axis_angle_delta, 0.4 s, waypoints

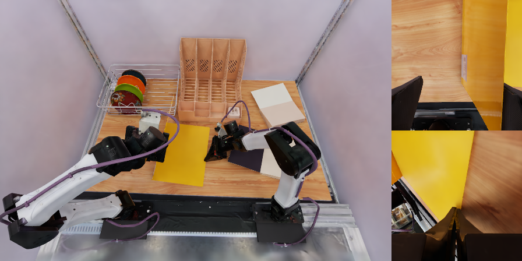R 239 -23 14, 2 76 -64, -1 -64 -76, 0. L 189 197 231, 71 4 -70, -12 -98 -17, 83. Camera -108 14 855, 51 2 -86, 1 -100 -1

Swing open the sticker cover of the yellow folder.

right position: -0.5 -0.7 -0.7; rotation: -0.81 0.55 -0.20 2.5
left position: 0.9 4.4 0.4; rotation: -0.46 0.86 0.21 12.7; gripper: 8.3
